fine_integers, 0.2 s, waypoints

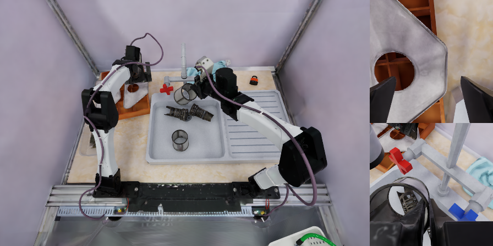R 387 -38 259, 69 68 -26, 71 -71 1, 7. L 557 249 108, 60 8 -79, 13 -99 0, 87. Camera -128 -28 855, 49 3 -87, 1 -100 -3
38713,-3844,25876,-20151,-8379,-15515,709,55704,24871,10801,-29242,-1965,-9947,8685

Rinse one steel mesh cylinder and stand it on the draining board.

38917,-3147,28280,-19427,-8163,-16055,0,55684,24874,10784,-29243,-1963,-9938,8700
